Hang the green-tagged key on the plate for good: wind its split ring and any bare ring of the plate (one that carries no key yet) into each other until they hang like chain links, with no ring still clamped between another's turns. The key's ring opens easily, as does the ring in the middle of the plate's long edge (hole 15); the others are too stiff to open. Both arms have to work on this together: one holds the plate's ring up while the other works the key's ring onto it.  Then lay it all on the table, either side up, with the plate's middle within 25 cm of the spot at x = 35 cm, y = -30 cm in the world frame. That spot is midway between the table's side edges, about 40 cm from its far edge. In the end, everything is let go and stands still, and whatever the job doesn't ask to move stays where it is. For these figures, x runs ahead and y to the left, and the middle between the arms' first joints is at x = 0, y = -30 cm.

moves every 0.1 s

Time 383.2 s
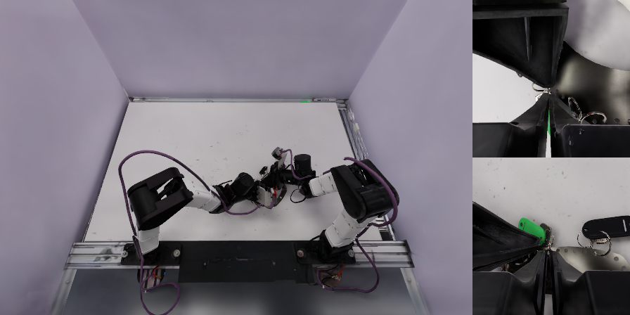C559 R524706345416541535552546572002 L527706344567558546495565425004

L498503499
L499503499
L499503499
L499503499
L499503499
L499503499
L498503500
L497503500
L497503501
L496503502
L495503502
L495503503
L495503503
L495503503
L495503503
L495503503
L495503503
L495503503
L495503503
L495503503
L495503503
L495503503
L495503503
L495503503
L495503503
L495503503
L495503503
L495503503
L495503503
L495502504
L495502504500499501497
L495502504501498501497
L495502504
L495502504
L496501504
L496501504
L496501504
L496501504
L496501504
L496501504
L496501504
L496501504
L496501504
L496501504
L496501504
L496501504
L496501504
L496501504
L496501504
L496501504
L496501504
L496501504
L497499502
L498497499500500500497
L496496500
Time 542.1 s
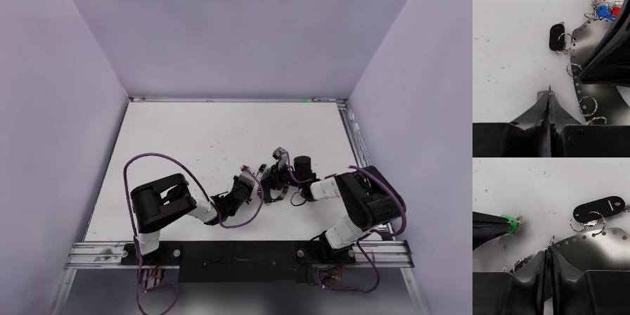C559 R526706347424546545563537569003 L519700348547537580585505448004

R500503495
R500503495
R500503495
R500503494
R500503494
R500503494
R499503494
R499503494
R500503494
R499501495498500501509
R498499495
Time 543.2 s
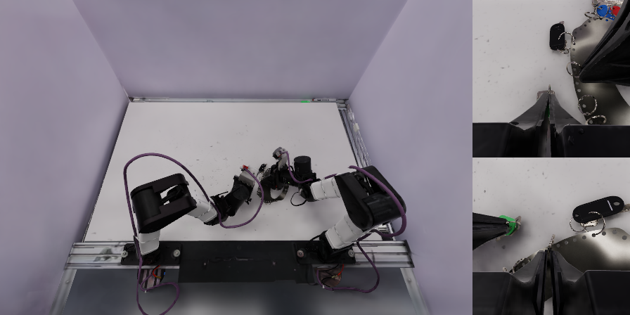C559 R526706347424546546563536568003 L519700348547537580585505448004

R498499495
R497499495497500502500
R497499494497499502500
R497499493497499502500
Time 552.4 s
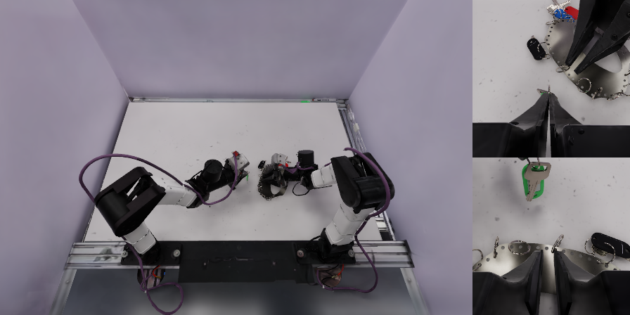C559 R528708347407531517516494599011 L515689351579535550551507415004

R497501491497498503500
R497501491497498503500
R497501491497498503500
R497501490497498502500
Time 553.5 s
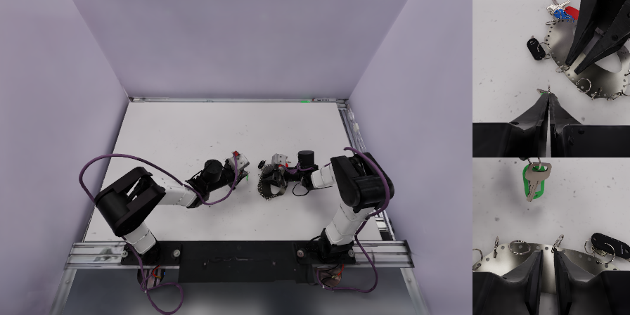C559 R528708347406531517516493599011 L515689351579535550551507415004

R498501492496499502500
R498501492496499502500
R498501492496499501500
R498501492496498501500
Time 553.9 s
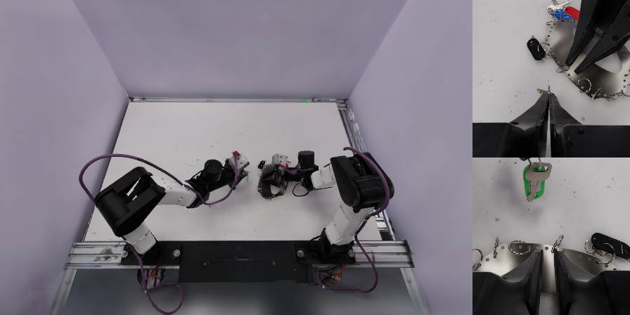C559 R527708347406530517516493598011 L515689351579535550551507415004

R498501492496498501500
R499501493496499501500
R499501493496499501500
R499501494496499501500
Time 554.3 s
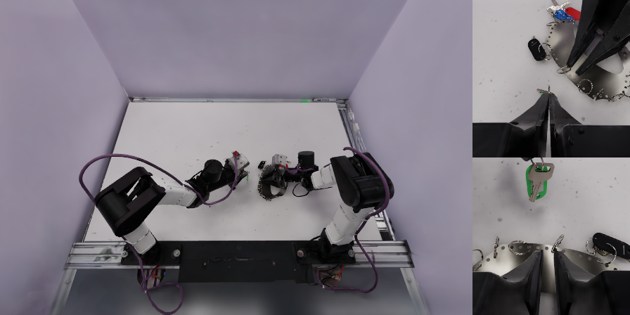C559 R527708347406530517516495599011 L515689351579535550551507415004

R499501496497499501500
R499501496
R500501497
R500501497
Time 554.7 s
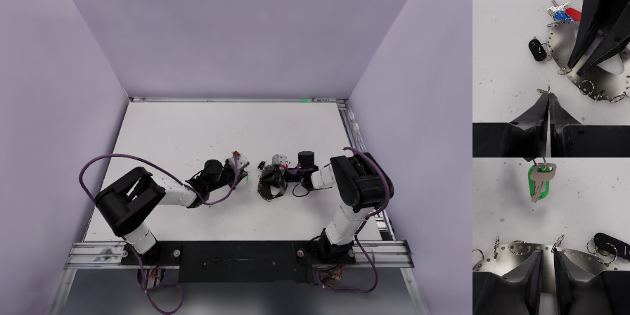C559 R527708346406529516515496599011 L515689351579535550551507415004

R500501498
R500501498
R500501498
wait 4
R500500501499500499509
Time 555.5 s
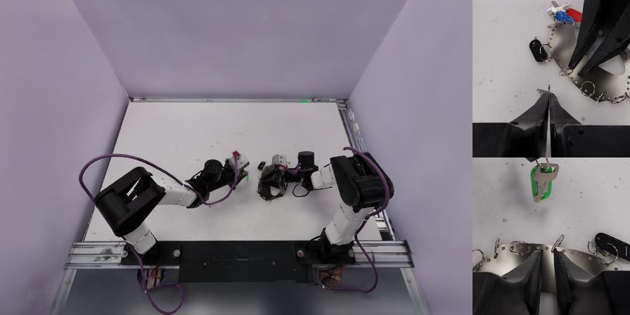C559 R527708346406529515515497599012 L515689351579535550551507415004

R500500502499500499509
R500500504500501499507
R500500509
R498500509
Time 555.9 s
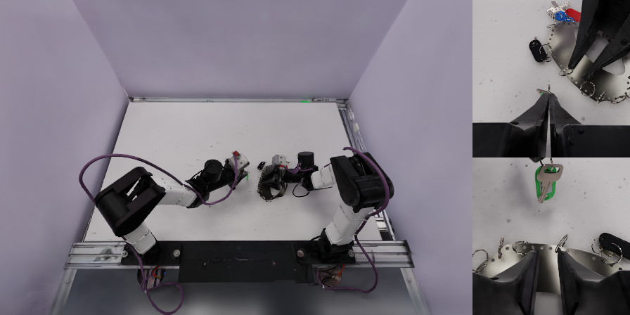C559 R527707345405529514514498599019 L515689351579535550551507415004

R497500510
R497500510
R497500510
R497501509502501498500
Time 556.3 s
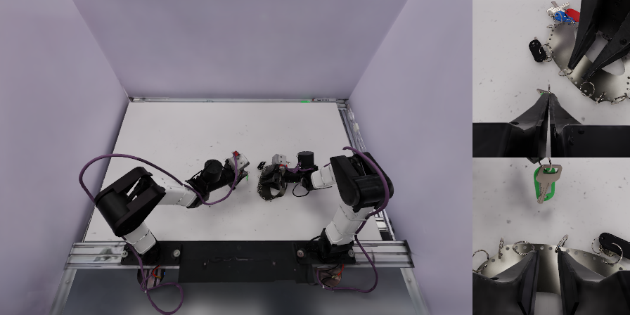C559 R527707345405528513514500599019 L515689351579535550551507415004

R497501509503501498500
R498501509503501498500
R498501509503502498500
R498501509503502498500
R498501509503502498500
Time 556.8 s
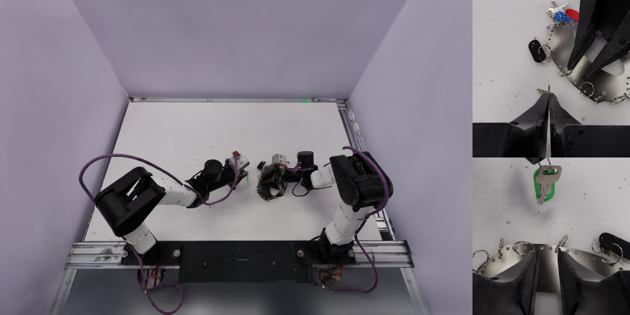C559 R527707345405528513514500599019 L515689351579535550551507415004

R498501509503502498500
R498501509503502498500
R498501509503502498500
R499501509503502498500
R499501509503502497500
R499501508503502497500
R499501509503502497500
R499501508503502497500
R499501509503502497500
R499499506503502497500
R500497504503502497500
R500497505503502497500
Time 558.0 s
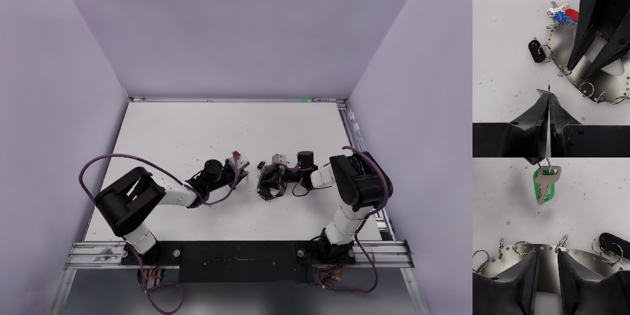C559 R526707345405528513514500599019 L515689351579535550551507415004

R501497505503502497500
R500497507504501498500
R500497508504501498500
R500497509504501498500
R500497509504501498500
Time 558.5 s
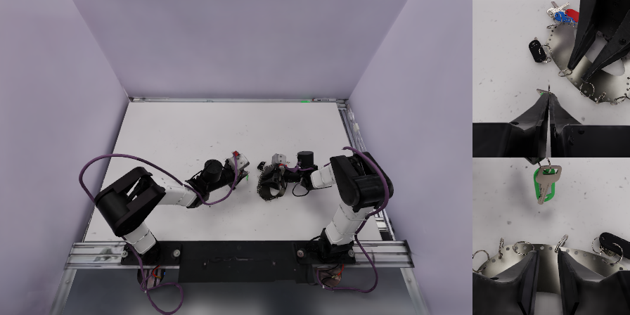C559 R527707345405529513514501599019 L515689351579535550551507415004

R499497509504501498500
R500497509504501498500
R500497509504501498500
R500497509505501498500
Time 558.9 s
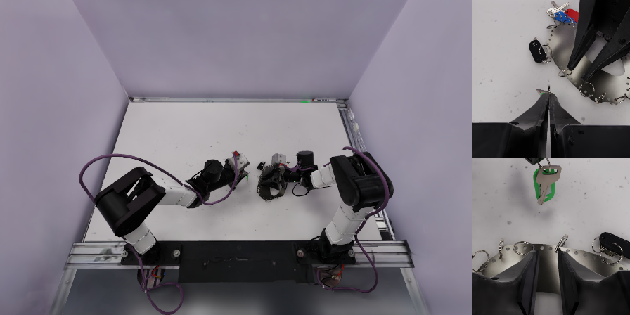C559 R526707345405529513514501599019 L515689351579535550551507415004

R500497509505501498500
R500497509505501498500
R499497509505501498500
R500497509505501498500
R500497509505501498500
R500497509505501498500
R500497509505501498500
R499497509505501498500
R499497508505501498500
R500497509505501498500
R500497509505501498500
R500494506505501498500
R500491503505501498500
R500491503505501498500
R500491504505501498500
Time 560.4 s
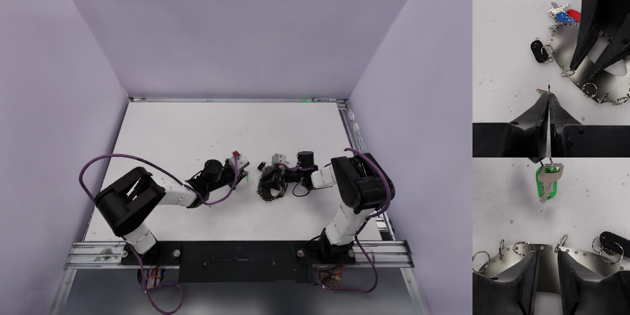C559 R527707344405530513515503599019 L515689351579535550551507415004

R499493506506501499500
R498495507507500500500
R498495507507500500500
R498495507507500500500
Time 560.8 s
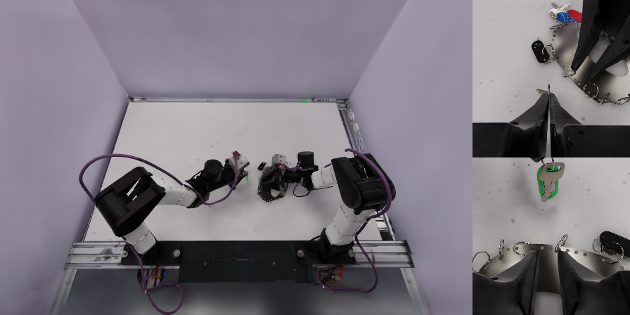C559 R527707343406530513515503599019 L515689351579535550551507415004

R498495508507500500500
R498495508507500500500
R498495507507500500500
R498495508507500500500
R498495507507500500500
R498495507506500499500
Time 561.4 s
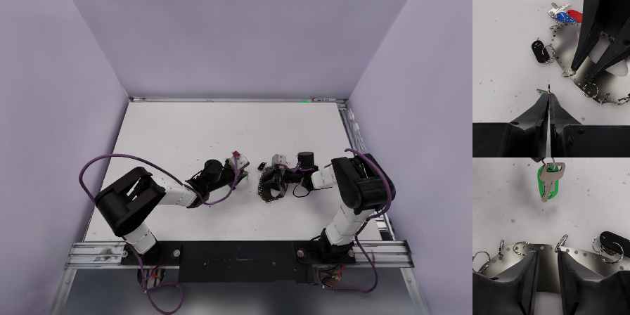C559 R527707344406530513515502599019 L515689351579535550551507415004

R499496507506500499500
R499496506505500500500
R500495506504501500500
R500496505503501500500
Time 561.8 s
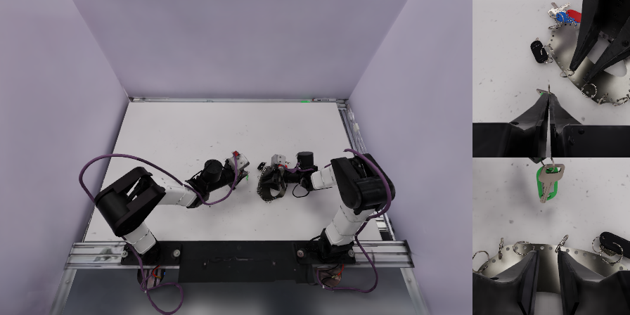C559 R527707344406531514515501599019 L515689351579535550551507415004

R500496505503500500500
R500496503
R500496503
R500496503
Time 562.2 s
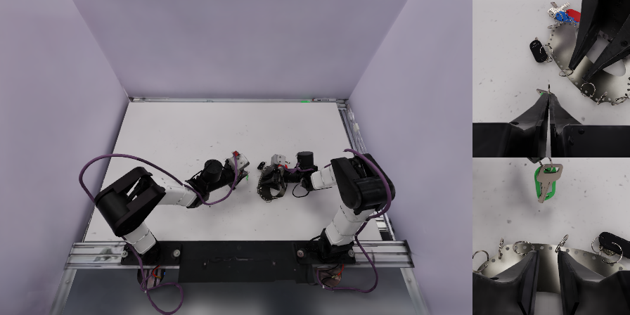C559 R527707344406531515515500599019 L515689351579535550551507415004

R500496502
R500496502
R499496501
R499497501
